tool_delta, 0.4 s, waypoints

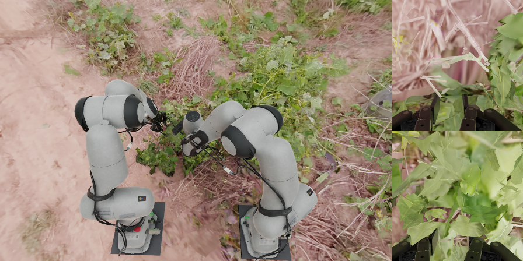R -19 1200 589, -6 100 6, 62 -1 78, 46. L -181 1190 703, 34 94 -3, 50 -16 85, 37. Camera 1277, 2 87 50, 100 -2 0

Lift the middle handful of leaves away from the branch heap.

R504491428501500500499 L482500443503500499501
